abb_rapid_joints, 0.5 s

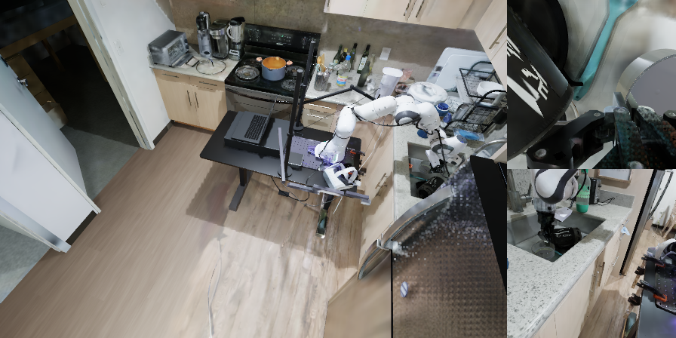R joints -3 46 7 -93 -5 138 -11, 684 53 -83, -1 5 -100, -27 96 5, 5. Camera -202 -1420 1326, -19 61 -77, 95 30 0
MoveAbsJ [-3.1,46.2,7.5,-92.9,-4.8,138.3,-11.4], vmax, fine, tool0;
g_MoveTo 5.0;

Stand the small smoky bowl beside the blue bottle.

MoveAbsJ [-3.4,43.3,8.4,-94.9,-4.9,137.0,-11.6], vmax, fine, tool0;
g_MoveTo 0.0;
